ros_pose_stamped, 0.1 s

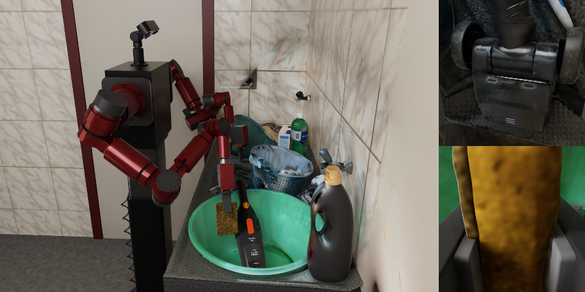R 404 -432 183, 9 -40 -91, -16 90 -41, 17. L 399 73 164, 15 -12 -98, -86 47 -19, 61. Camera 490 -1494 791, -10 93 -34, 99 10 0
right_pose: {position: {x: 0.4045, y: -0.4316, z: 0.1826}, orientation: {x: -0.087, y: 0.973, z: -0.210, w: 0.030}}
right_gripper: {position: 0.0166}
left_pose: {position: {x: 0.3988, y: 0.0733, z: 0.1642}, orientation: {x: -0.507, y: 0.856, z: -0.090, w: 0.034}}
left_gripper: {position: 0.0611}

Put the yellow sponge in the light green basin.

right_pose: {position: {x: 0.4032, y: -0.4359, z: 0.1278}, orientation: {x: -0.076, y: 0.972, z: -0.220, w: 0.018}}
right_gripper: {position: 0.0000}
left_pose: {position: {x: 0.4002, y: 0.0754, z: 0.1626}, orientation: {x: -0.502, y: 0.860, z: -0.075, w: 0.046}}
left_gripper: {position: 0.0608}
